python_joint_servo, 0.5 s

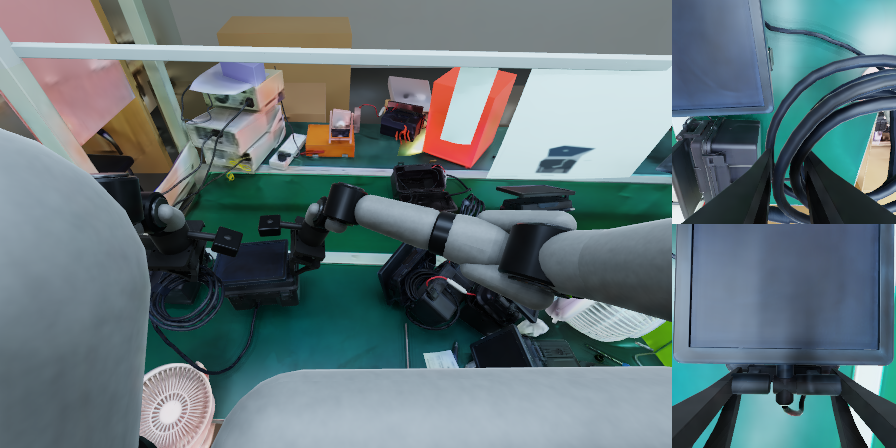R joints -38 4 -61 -79 -7 44 -52, 484 142 158, -4 43 -90, 100 6 -1, 59. L joints -53 81 -70 -116 -5 24 -56, 401 322 234, 1 0 -100, -100 1 -1, 22. Torso joints 720. Base. Camera 64 59 713, 70 -1 -72, -1 -100 1
right.servo_j([-0.656, 0.073, -1.061, -1.377, -0.125, 0.765, -0.902])
right.gripper.move(0.059)
left.servo_j([-0.925, 1.410, -1.227, -2.020, -0.079, 0.415, -0.986])
left.gripper.move(0.022)
torso.move(0.720)
base.move(0.000, 0.000, 0.000)

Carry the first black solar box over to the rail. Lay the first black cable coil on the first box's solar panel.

right.servo_j([-0.596, -0.081, -0.999, -1.102, -0.215, 0.615, -0.904])
right.gripper.move(0.017)
left.servo_j([-0.929, 1.418, -1.227, -2.023, -0.074, 0.413, -0.996])
left.gripper.move(0.000)
